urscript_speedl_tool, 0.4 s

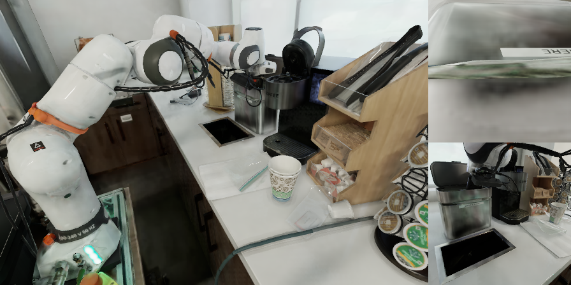R 178 371 985, 9 97 21, -50 -14 85, 49. Camera 487, -4 50 87, 100 9 0

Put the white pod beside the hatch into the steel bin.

speedl(in_tool([0.003, 0.001, 0.025, 0.00, 0.00, 0.00]), a=5)
rq_move(228)
